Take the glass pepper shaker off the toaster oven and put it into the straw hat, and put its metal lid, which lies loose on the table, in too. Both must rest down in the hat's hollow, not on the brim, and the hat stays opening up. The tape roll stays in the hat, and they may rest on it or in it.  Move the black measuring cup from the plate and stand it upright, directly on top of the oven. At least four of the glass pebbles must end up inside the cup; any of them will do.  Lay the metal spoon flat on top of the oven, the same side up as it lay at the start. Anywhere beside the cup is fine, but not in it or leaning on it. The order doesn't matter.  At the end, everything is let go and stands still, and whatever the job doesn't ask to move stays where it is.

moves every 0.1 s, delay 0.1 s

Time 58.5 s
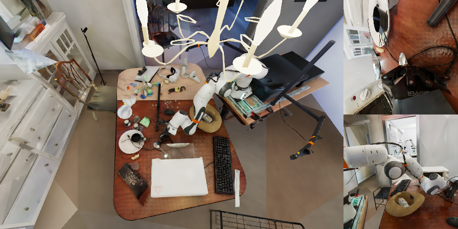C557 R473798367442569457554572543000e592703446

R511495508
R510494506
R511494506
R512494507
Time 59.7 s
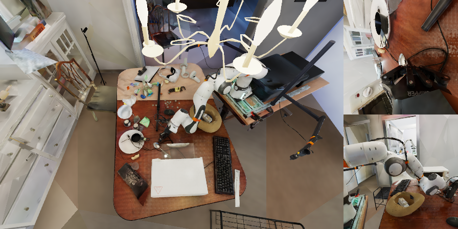C557 R475795370441568456554573541000e590697448

R509507502
R507509502
R504507502
R501504501
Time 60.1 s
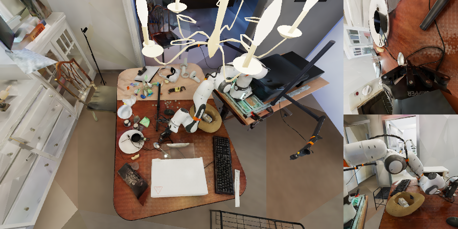C557 R477796371443570456555572543000e590694448

hold
R498499499
R497499499
R498499499
R498499499
R498499499
R498500499
R498500499
hold
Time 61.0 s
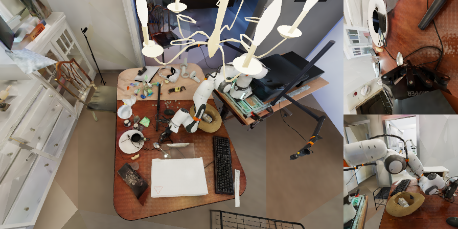C557 R477796371443570456555572543000e589694448

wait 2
R500502500
R500502500
R503492502
R506482504
R512469508500500499514
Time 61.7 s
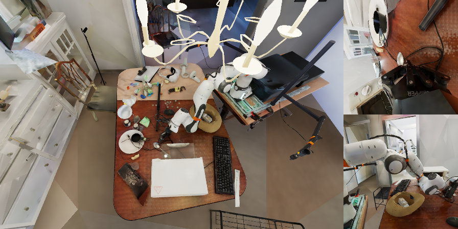C557 R477795371443569456555572543000e589693448

R519459513500500499505
R531459520501499495507
R541463526502497491500
R549469531502496489500
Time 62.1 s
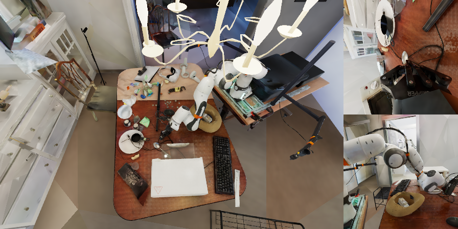C557 R478786372442568455555573541009e588684450

R554472534502496488505
R558474535503495487505
R560475535503495487500
R551480529503495490500
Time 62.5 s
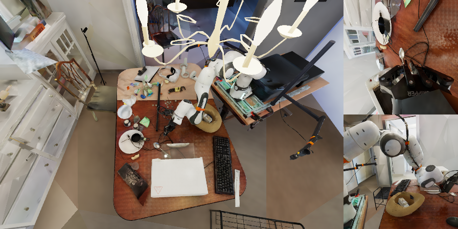C557 R488779378449573454561568541016e587668458

R551480529503495490500
R552480530503495489500
R554479531503495488500
R545481528504495491500
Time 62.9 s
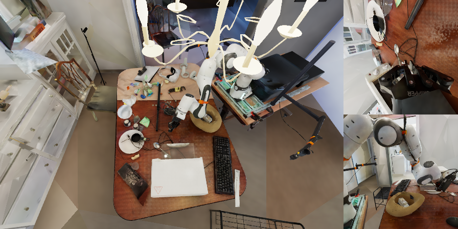C557 R499774384458577452566563542016e588656467

R546480529504495491509
R548480530504495490509
R552478531503495489507
R543481529503496492500
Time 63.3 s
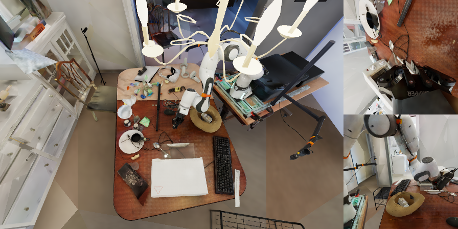C557 R509769389466580451570556545025e591647475

R543481531503496492505
R546481532504496491505
R550479533504496490500
R542483529504496493500e523470530
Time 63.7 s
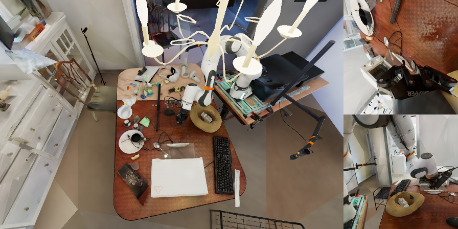C557 R518764394475583450573551546030e595639484

R542483531504496493505e525471531
R545484533504497491505
R549483535504498489500
R540486530504499492500
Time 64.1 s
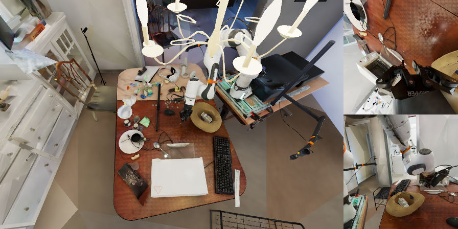C557 R528759400483584448575545549035e600634493

R541489532505498492505
R544492533505498492505
R549493536505498491500
R539495532504498493500
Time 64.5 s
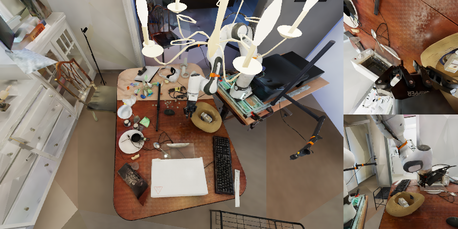C557 R538754405492585448577538551040e606629501

R540500534505498493500
R542504535505498492500
R547506536504498491500
R538506531504498493500
